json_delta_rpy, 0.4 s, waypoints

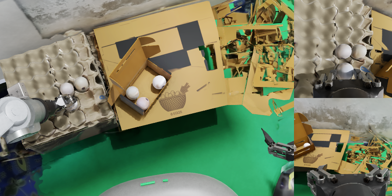R 298 -336 381, 78 21 -60, 25 -97 -1, 97. L 460 234 223, 29 -33 -90, 24 -88 40, 42. Camera 153 32 1382, 25 -3 -97, -12 -99 0

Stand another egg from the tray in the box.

{"left": {"position": {"x": -3.1, "y": -10.5, "z": 59.4}, "rotation": {"roll": 1.2, "pitch": -0.2, "yaw": 3.6}, "grip": 0.36}}
